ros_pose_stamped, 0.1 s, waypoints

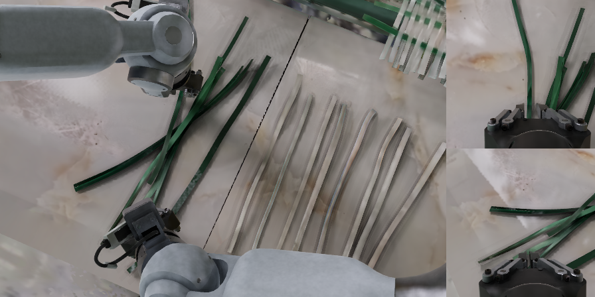R 281 166 12, 33 44 -84, 80 -60 0, 5. L 504 185 19, 17 3 -98, 19 -98 0, 21. Camera 173 -28 956, 27 11 -96, 37 -93 0
right_pose: {position: {x: 0.2807, y: 0.1660, z: 0.0120}, orientation: {x: -0.856, y: -0.430, z: -0.256, w: 0.130}}
right_gripper: {position: 0.0051}
left_pose: {position: {x: 0.5040, y: 0.1848, z: 0.0194}, orientation: {x: -0.991, y: -0.098, z: -0.087, w: 0.008}}
left_gripper: {position: 0.0212}

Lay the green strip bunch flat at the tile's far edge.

right_pose: {position: {x: 0.2807, y: 0.1656, z: 0.0121}, orientation: {x: -0.856, y: -0.430, z: -0.254, w: 0.130}}
right_gripper: {position: 0.0048}
left_pose: {position: {x: 0.5031, y: 0.1860, z: 0.0165}, orientation: {x: -0.992, y: -0.096, z: -0.087, w: 0.009}}
left_gripper: {position: 0.0210}
